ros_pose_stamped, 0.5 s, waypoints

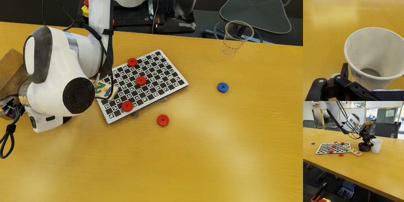R 632 -312 70, -29 -81 -50, -94 34 0, 84. Camera 894 95 543, -44 1 -90, 1 100 1
pose: {position: {x: 0.6324, y: -0.3123, z: 0.0697}, orientation: {x: 0.498, y: -0.709, z: 0.288, w: 0.407}}
gripper: {position: 0.0839}

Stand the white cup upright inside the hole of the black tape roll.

pose: {position: {x: 0.6337, y: -0.3142, z: 0.0693}, orientation: {x: 0.498, y: -0.709, z: 0.286, w: 0.409}}
gripper: {position: 0.0840}
